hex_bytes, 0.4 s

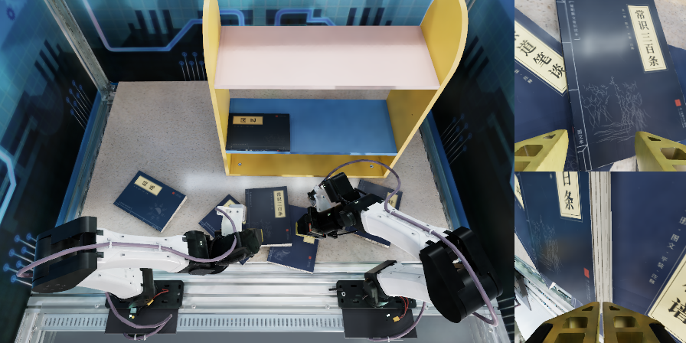R 108 896 324, -66 75 -1, 75 66 -1, 0. L -36 883 316, 37 72 59, 92 -35 -16, 44. Camera 945, -1 86 50, 100 1 0

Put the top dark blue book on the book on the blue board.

8058B68E87FB7FA7F6FFF73D78C8D58178077EE86F
